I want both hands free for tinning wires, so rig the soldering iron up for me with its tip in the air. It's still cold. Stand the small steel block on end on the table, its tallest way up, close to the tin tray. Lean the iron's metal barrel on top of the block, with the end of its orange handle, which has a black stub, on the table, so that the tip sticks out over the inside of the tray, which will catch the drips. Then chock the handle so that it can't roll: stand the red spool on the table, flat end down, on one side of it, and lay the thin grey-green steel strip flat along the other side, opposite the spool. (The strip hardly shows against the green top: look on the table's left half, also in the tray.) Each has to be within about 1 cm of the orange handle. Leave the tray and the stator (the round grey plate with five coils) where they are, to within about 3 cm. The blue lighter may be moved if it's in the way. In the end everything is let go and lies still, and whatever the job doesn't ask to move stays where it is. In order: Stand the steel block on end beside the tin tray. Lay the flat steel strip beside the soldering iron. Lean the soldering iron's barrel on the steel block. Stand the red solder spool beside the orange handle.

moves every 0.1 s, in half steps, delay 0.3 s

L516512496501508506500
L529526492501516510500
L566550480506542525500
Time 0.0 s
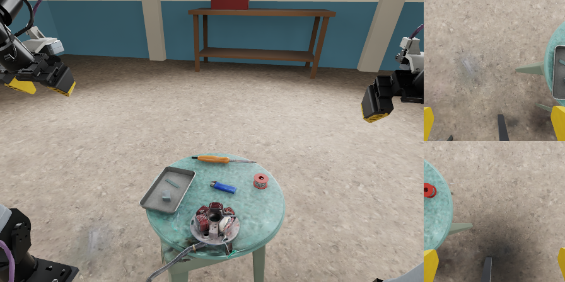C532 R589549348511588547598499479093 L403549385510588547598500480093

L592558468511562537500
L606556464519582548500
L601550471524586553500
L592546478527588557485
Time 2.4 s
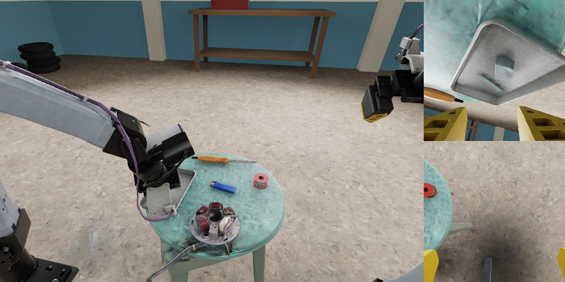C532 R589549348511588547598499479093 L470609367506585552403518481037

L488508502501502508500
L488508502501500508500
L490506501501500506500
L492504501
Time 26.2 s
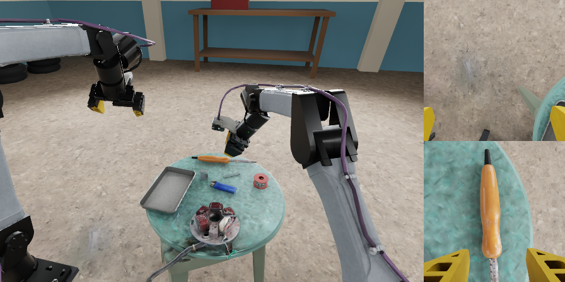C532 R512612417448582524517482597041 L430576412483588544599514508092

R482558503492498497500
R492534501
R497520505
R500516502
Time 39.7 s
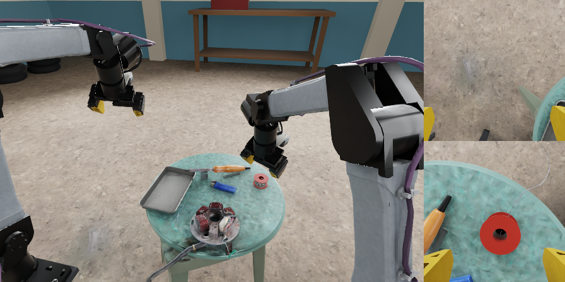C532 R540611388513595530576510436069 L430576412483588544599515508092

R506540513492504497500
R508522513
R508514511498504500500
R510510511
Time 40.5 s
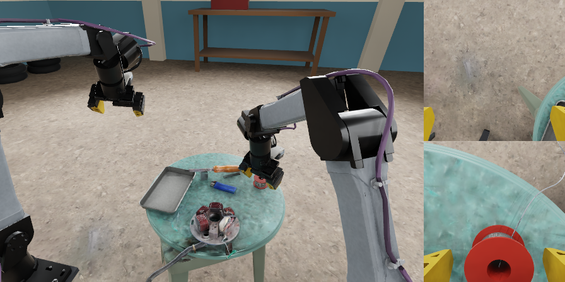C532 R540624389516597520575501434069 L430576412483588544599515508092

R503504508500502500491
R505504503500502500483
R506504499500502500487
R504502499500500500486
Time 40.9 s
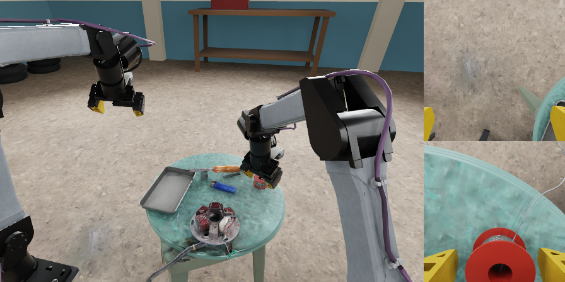C532 R540625390516597520575501434058 L430576412483588544599515508092

R502502500500500500490
R499486504504500501491
R497470508508500503491
R482442527510482503490
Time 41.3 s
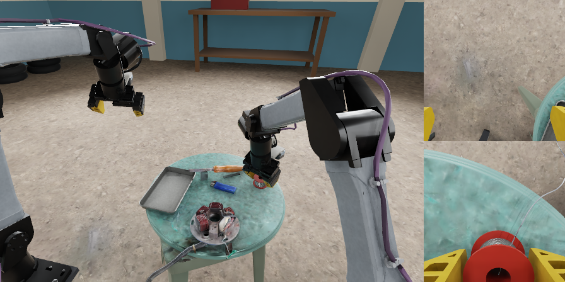C532 R541625390517597520575501434045 L430576412483588544599515508092

R466412543512464502490
R426400575512434500490
R390408591510410499490
R369454588501394494490
R357500571494384489490
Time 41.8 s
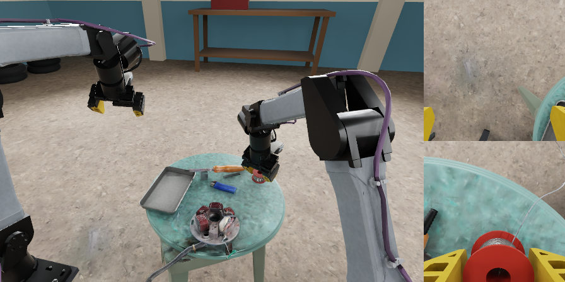C532 R539619395515596525579504439045 L430576412483588544599515508092

R382542539488392488490
R414558519490404489490
R449550497489434492490
R467534495493456495490
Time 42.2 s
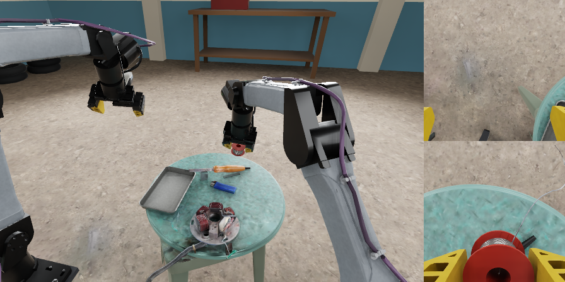C532 R521611414502593536598506480045 L430576412483588544599515508092

R474508500498474500490
R478492499500482502490
R478486501503486504490
R480488499503488504490
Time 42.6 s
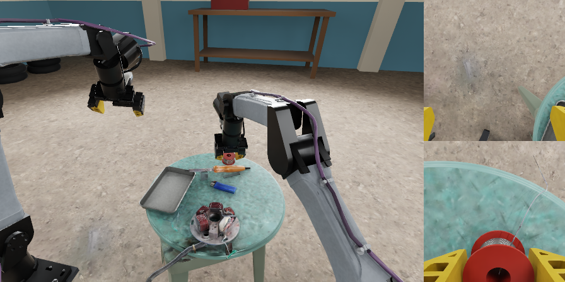C532 R516621415498596529600500508045 L430576412483588544599515508092

R479490497503490504490
R479490497503490504490
R482490499503492504490
R484492498503494504490
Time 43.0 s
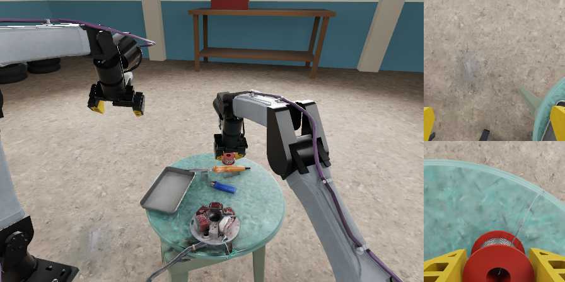C532 R515621415497596529599500511045 L430576412483588544599515508092

R486492500
R490492501
R496490503
R501490504
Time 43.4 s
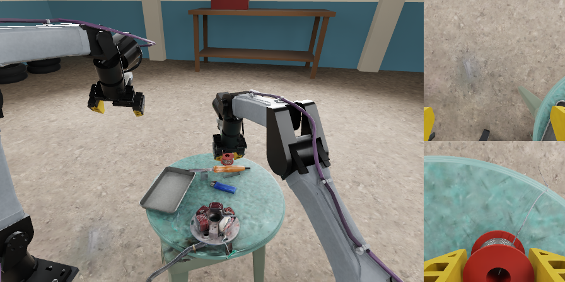C532 R514621415495596529599501514045 L430576412483588544599515508092

R503488504
R501486506
R501486504
R503486504
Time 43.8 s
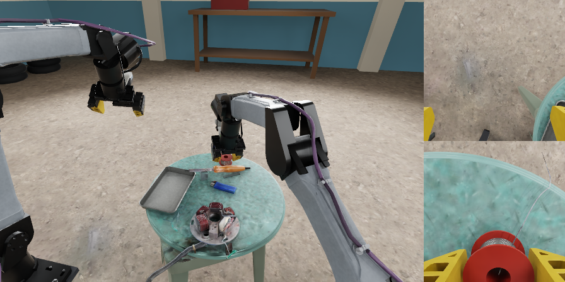C532 R513622414495596528599501515045 L430576412483588544599515508092

R503486504
R502488502
R502488502
R502488502
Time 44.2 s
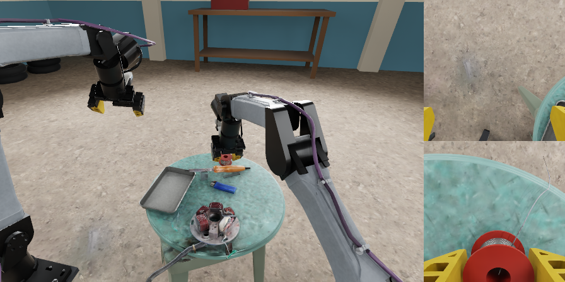C532 R513622415494596529599501515045 L430576412483588544599515508092

R502492502
hold
hold
hold
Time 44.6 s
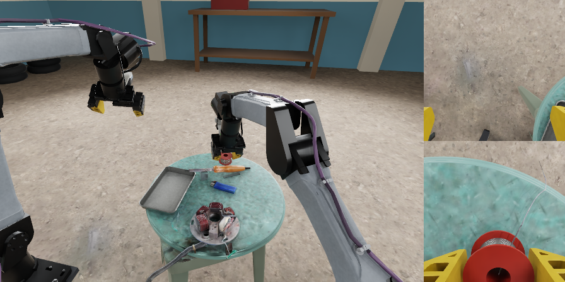C532 R513620415494595530599501515045 L430576412483588544599515508092

hold
R500506498498500498490
R501512496
R501518494496500499490
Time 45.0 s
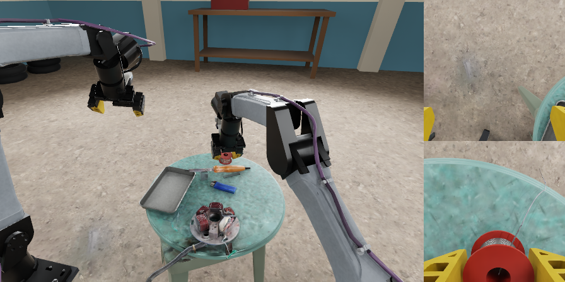C532 R513620415494595530599501515045 L430576412483588544599515508092

R503524492494500499490
R501524492494500499490
R503528490492500497490
R503526492492500497490
R503526492492500497490
R503526492493500497490
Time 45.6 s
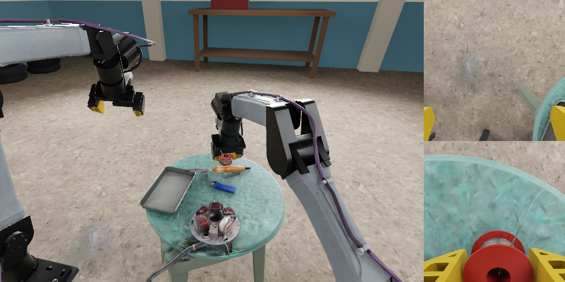C532 R513621414494595529599501515045 L430576412483588544599515508092

R503526492493500497490
R503526492492500497490
R503526492492500497490
R503526492493500497490
R503526493494500499490
R501528494494500499490
R501524494
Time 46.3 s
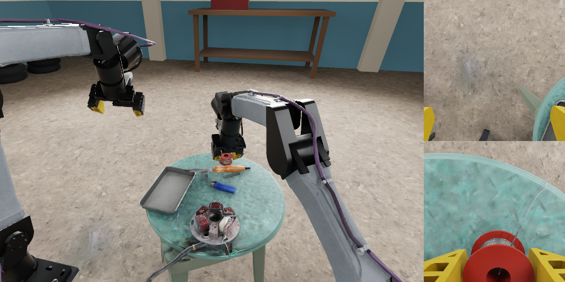C532 R513620414495596529599501515045 L430576412483588544599515508092

R499516496
hold
R500494500
R498494502
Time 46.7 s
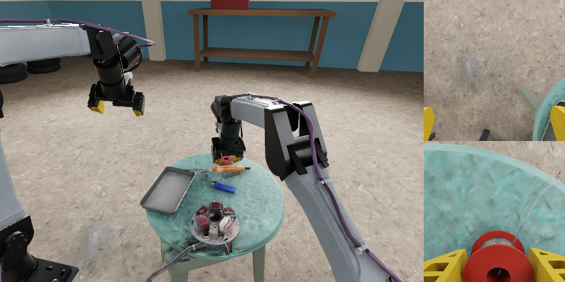C532 R513624413495596526599501515045 L430576412483588544599515508092

R500494502
R500494502
R500494502
R498494502
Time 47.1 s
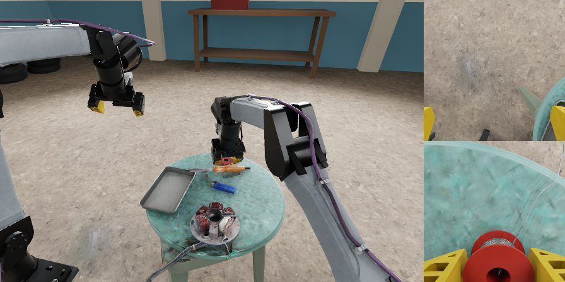C532 R513624413495597525599501515045 L430576412483588544599515508092

R498494500
R500494502
R500494502
R500494502
R498494502
R498494500
R500494502
R500496500
R500498500
hold
R500500500
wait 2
R500502500502500500506
hold
R500500502502500500514
hold
R500500502502500500507
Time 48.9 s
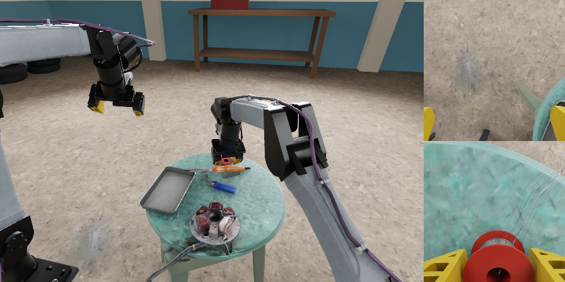C532 R513625413495597525599501515045 L430576412483588544599515508092

hold
R500482502504500501500
R497462508507500503500
R498430514513502504500
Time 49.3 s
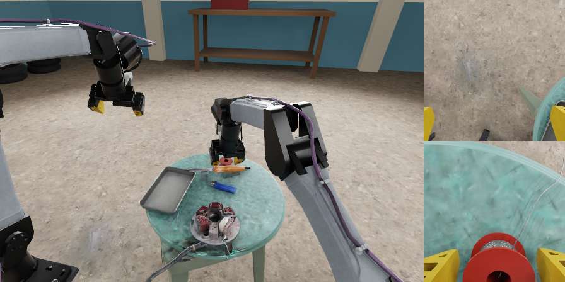C532 R513626413495597526599501515058 L430576412483588544599515508092

R497404519515502506500
R530386512511504504528
R565378503504508501528
R589396487498508498521
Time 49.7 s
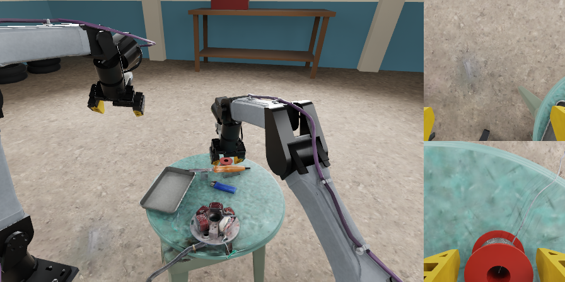C532 R513623413494596527599501515057 L430576412483588544599515508092

R604418481493510497508
R582450478492504497500
R553474474490500497500
R523496474488496498500
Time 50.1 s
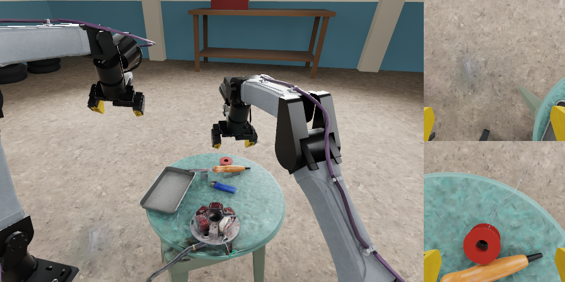C532 R520606416494594533599502511090 L430576412483588544599515508092

R509506476488496498500
R503506479490496499500
R502504486492496499500
R500504488494496499500
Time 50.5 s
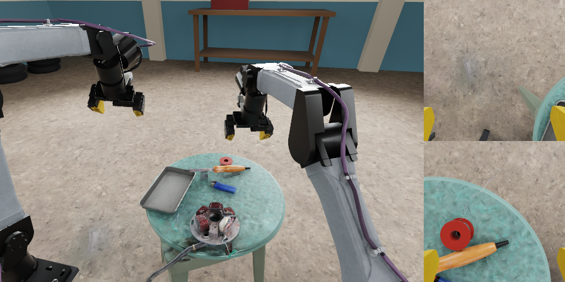C532 R529600415496594533600502508092 L430576412483588544599515508092

R500504488494496499500
R501502492
R501502494
hold
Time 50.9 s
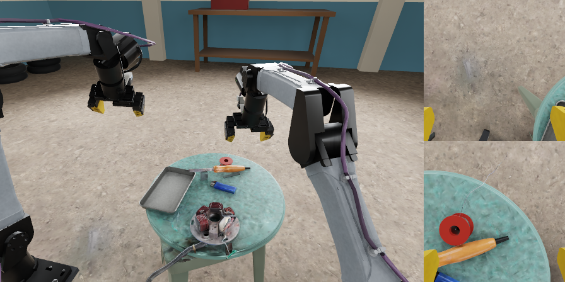C532 R529601414496595531600502509092 L430576412483588544599515508092

hold
hold
hold
hold
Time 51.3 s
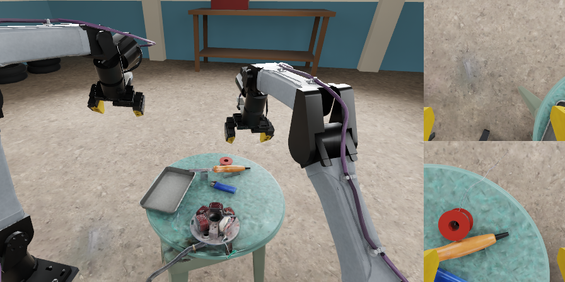C532 R529601413496596529599502510092 L430576412483588544599515508092

hold
hold
hold
hold
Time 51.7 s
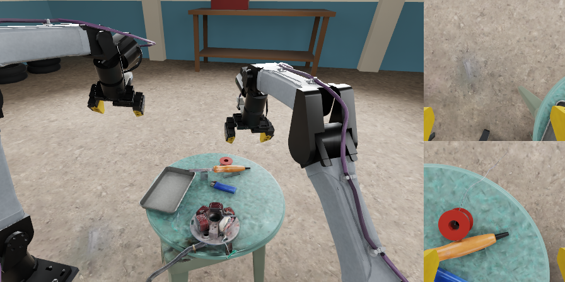C532 R529601413496596529599502510092 L430576412483588544599515508092

hold
hold
hold
hold
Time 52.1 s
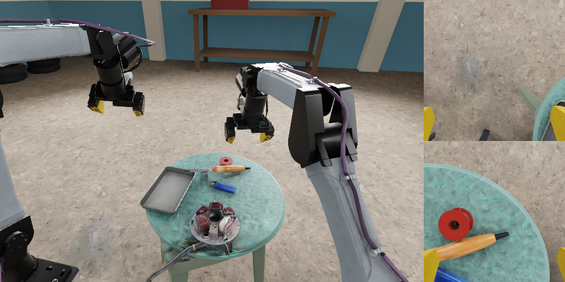C532 R529601413496596529599502510092 L430576412483588544599515508092

hold
hold
hold
hold
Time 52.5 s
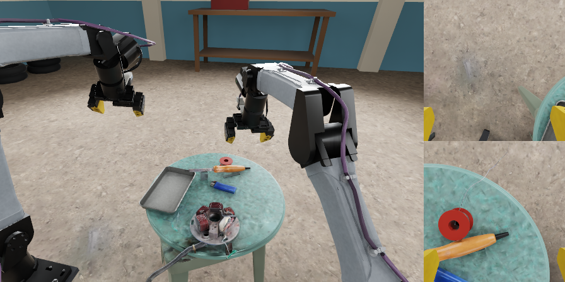C532 R529601413496596529599502510092 L430576412483588544599515508092

done
